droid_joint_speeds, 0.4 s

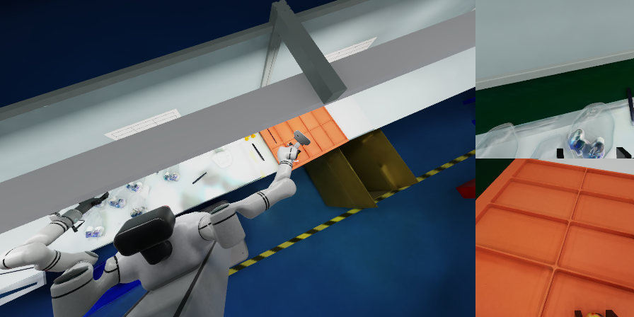R joints 4 72 -93 -36 -128 -38 214, 204 -774 48, 18 -54 -82, -93 -35 3, 32. L joints -13 -97 47 127 124 119 -176, 331 334 232, 56 -13 -82, -23 -97 -1, 64. Camera 49 -291 1020, 23 -10 -97, -39 -92 0

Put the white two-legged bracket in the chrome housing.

[-0.52, -0.23, 0.18, -0.43, 0.87, -0.04, -1.64, 0.70, 0.00, 0.00, 0.00, 0.00, 0.00, 0.00, 0.00, 0.00]
